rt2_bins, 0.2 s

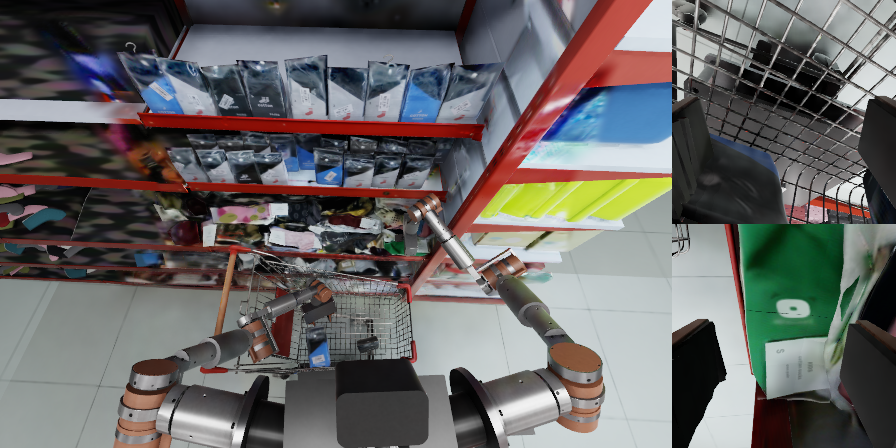R 546 -264 394, 8 -15 -99, 99 -8 9, 50. L 300 110 108, -34 -9 -94, 38 -93 -5, 64. Camera 25 55 1538, 48 -2 -88, -4 -100 0

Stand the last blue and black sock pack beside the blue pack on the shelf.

0 128 128 128 128 128 128 78 118 127 132 130 135 127 0
